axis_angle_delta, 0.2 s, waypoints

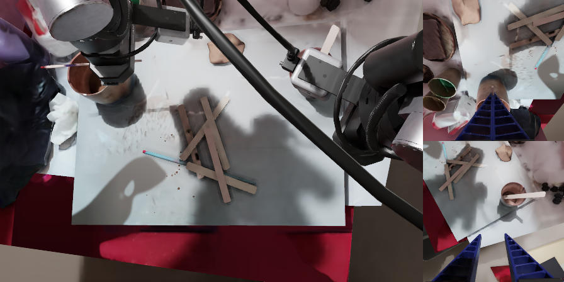R 294 -200 162, 19 38 -91, 90 -44 0, 39. L 391 119 122, 0 9 -100, -100 -4 0, 2. Camera 136 -204 859, 17 25 -95, 4 -97 -25

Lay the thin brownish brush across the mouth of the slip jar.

right position: 0.0 0.0 0.0; rotation: -0.36 -0.72 0.60 0.1; gripper: 4.0
left position: 0.4 0.1 0.2; rotation: 0.17 0.01 0.99 3.2; gripper: 0.0
